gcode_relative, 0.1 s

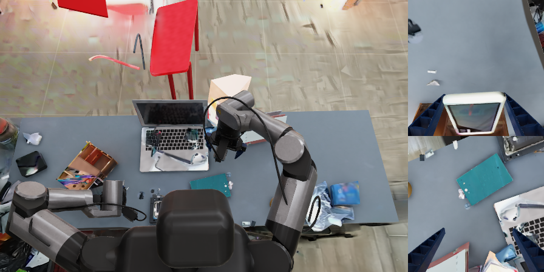R 406 -136 227, -23 8 -97, 34 94 0, 100. L 259 335 72, 17 24 -95, -82 58 0, 78. Camera 0 -45 1351, 39 -1 -92, -3 -100 0

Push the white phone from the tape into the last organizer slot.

T1 G91 G1 X0.0 Y0.0 Z0.0 A0.0 B0.0 C0.0 S100.7
T2 G91 G1 X3.5 Y5.4 Z0.7 A0.2 B-0.2 C0.4 S36.2
